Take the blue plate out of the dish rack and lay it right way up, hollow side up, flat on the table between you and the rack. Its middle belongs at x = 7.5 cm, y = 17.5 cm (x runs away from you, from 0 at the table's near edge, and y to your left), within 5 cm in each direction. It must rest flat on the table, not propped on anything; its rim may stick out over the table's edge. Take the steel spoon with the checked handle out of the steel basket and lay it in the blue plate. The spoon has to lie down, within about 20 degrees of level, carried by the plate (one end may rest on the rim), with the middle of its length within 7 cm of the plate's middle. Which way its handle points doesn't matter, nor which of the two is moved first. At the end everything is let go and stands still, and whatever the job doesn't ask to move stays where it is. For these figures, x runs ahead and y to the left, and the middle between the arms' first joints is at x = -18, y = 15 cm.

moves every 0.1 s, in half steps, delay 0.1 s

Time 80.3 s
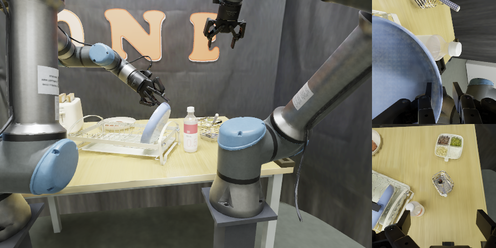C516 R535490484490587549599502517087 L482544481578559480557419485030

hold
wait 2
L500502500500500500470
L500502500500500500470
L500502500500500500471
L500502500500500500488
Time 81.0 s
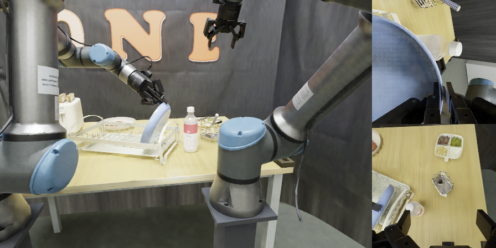C516 R535490484490587549599502517087 L482544481578559480557419485004

hold
hold
L491492502498500491500
L483482504496500483496
L470474508493500474496
L463472512492500470496
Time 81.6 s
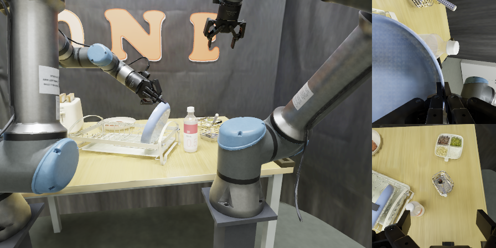C516 R535490484490587549599502517087 L480542481583552478550414487004

L458472514493500468496
L460470514493498468496
L465468511494498470496
L469468510492500470496
L487464505496500479496
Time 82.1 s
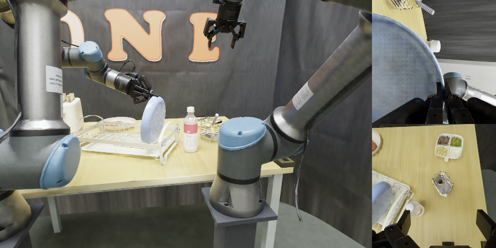C516 R535490484490587549599502517087 L471535484593526476525404494004

L502460502498500489496
L521440496503500507496
L532422493505500515496
L530428492504500517496
L522448492504500511496
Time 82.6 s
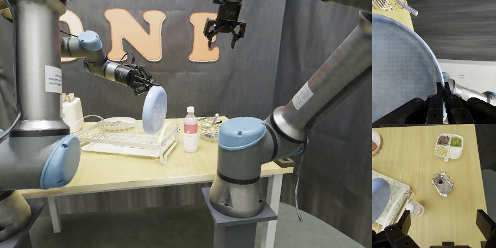C516 R535490484490587549599502517087 L476522483592531477530405492004

L509476498
L505488497
hold
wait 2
L498502491503500507496
L498506481503500513496
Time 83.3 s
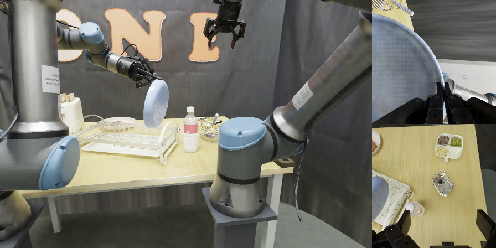C516 R535490484490587549599502517087 L477520482591533477532406491004

L495514454507500526496
L493520435509500537496
L489528408513500552496
L487532397516500561496
L487536387517502565496
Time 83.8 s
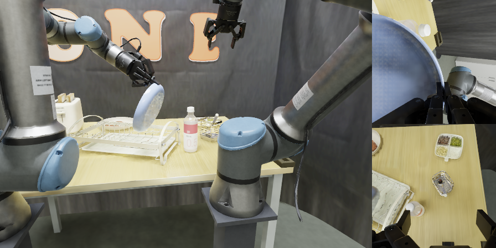C516 R535490484490587549599502517087 L475525467576562480560421484004

L487536389515502563496
L486542391515502563496
L486548393517500563496
L485564397517500565496
L485578397517500565496
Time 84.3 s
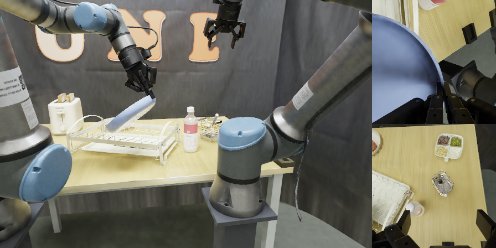C516 R535490484490587549599502517087 L472535442536593490590462476004

L486598411516502561496
L488612422515502554496
L490626443513500546496
L492632451510500541496
L493630464507500534496
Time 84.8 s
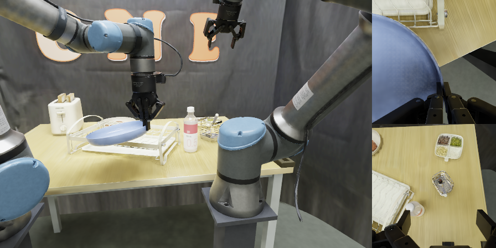C516 R535490484490587549599502517087 L469560426496600501596504474004

L495624466506500530496
L496612481504500517496
L498600491502500509496
L496580511
L493566523
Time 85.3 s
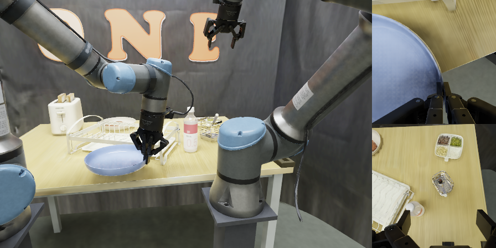C516 R535490484490587549599502517087 L469586422482598504595518474004

L490544537
L491530541
L494520529
L497520516
L497514503
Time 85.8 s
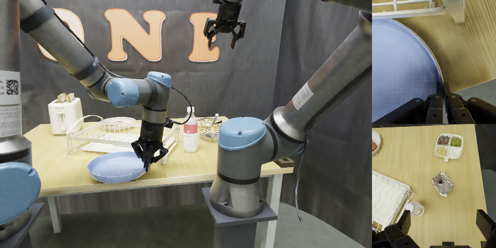C516 R535490484490587549599502517087 L468592428482598504595518474004

L498508502
L498502502500500500522
L498500502500500500522
L498500502500500500522
L500500500500500500510
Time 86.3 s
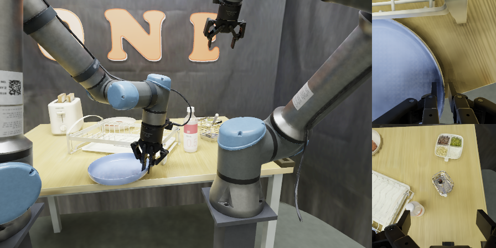C516 R535490484490587549599502517087 L467593428482598504595518474026

hold
hold
R499510506494500499500 L502488500
R499518512490498498500 L504476499
R498544530477498493492 L511442498
R499562543467496491492 L515418497
